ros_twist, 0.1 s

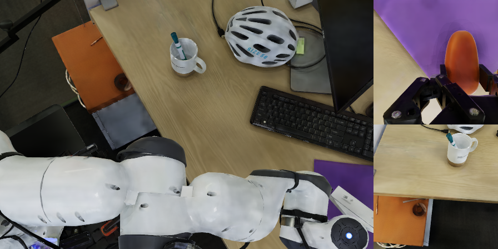R 633 -478 44, 26 -8 -96, 19 -97 14, 48. Camera 235 -329 1167, 21 30 -93, 82 -57 0

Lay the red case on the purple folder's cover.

twist: {linear: {x: -0.001, y: -0.006, z: -0.029}, angular: {x: 0.00, y: -0.02, z: -0.01}}
gripper: {position: 0.008}
